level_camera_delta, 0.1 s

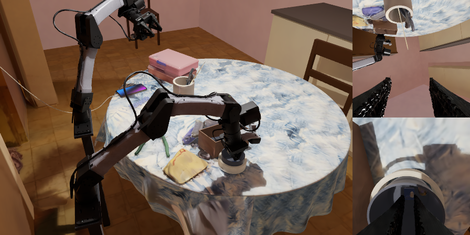R 224 730 793, 22 97 8, 32 1 -95, 17. L -92 411 1275, 80 42 -43, 53 -16 83, 60. Camera 770, 0 57 82, 100 0 0

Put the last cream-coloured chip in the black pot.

R490469496499501504499 L500500500500500500499
